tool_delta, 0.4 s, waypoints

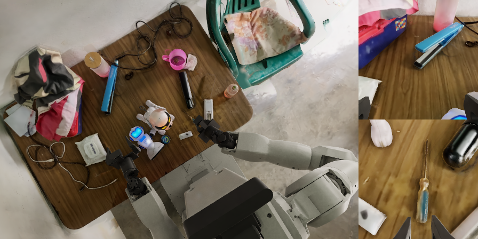R 93 1261 83, -49 77 41, 64 0 77, 19. L -266 1147 -10, -47 41 78, 85 -3 52, 90. Camera 1314, 0 100 8, 100 0 0

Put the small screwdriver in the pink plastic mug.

R487506538497500504517 L500500500500500500499
